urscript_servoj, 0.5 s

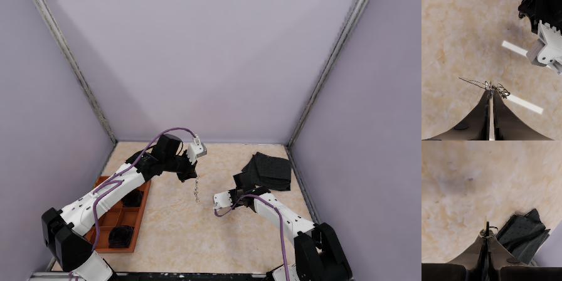R joints 22 84 52 -28 -2 -84, 335 -197 85, 44 23 -87, 84 24 49, 4. L joints -35 97 97 -42 24 17, 335 2 256, 32 -72 -62, -90 -44 4, 2. Camera -68 -52 857, 70 -1 -71, 1 -100 2
servoj([0.3920, 1.4652, 0.9121, -0.4898, -0.0363, -1.4738]) # right
rq_move(244) # right
servoj([-0.6138, 1.6885, 1.6866, -0.7264, 0.4130, 0.3023]) # left
rq_move(250) # left

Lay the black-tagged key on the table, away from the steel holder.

servoj([0.4326, 1.6097, 0.9939, -0.7879, 0.0304, -1.4912]) # right
rq_move(255) # right
servoj([-0.6351, 1.8206, 1.7577, -0.7142, 0.3591, 0.3272]) # left
rq_move(255) # left
